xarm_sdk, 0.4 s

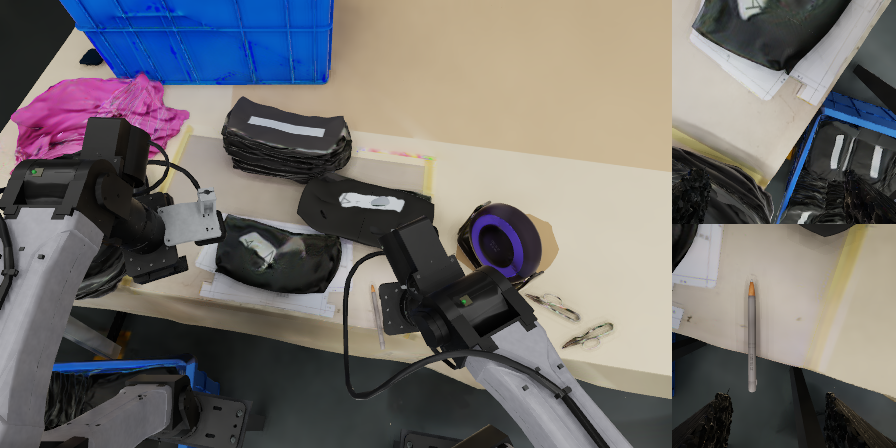R 206 -98 137, 28 9 -95, 28 -96 -1, 47. L 221 260 176, 17 0 -98, -88 -45 -15, 65. Camera 23 -20 752, 43 7 -90, 16 -99 0
right.set_servo_cartesian([206.0, -97.6, 137.4, -179.7, -17.3, 16.3])
right.set_gripper_position(428)
left.set_servo_cartesian([221.4, 259.6, 176.4, -171.1, -4.7, -63.5])
left.set_gripper_position(587)

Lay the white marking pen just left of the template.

right.set_servo_cartesian([207.0, -63.4, 77.5, -180.1, -18.9, 15.1])
right.set_gripper_position(383)
left.set_servo_cartesian([220.1, 351.5, 226.0, -169.8, -19.9, -24.9])
left.set_gripper_position(759)
